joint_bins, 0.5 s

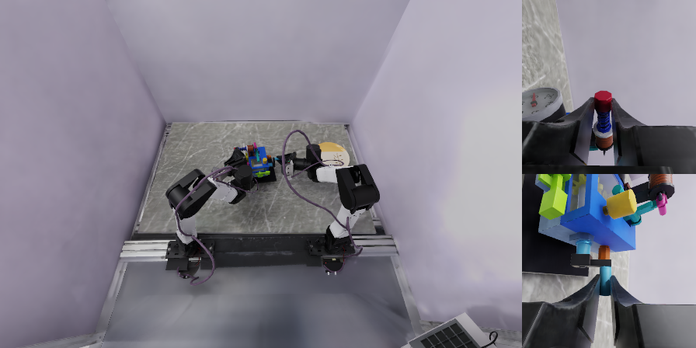R joints 13 101 45 28 -56 -87, 395 -91 123, 30 92 -26, 50 8 86, 14. L joints -47 106 44 63 -76 -88, 394 113 186, 88 48 0, 2 -3 100, 22. Camera -196 22 937, 53 -3 -85, -2 -100 2

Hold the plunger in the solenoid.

128 128 128 128 128 128 118 129 126 126 129 131 129 112
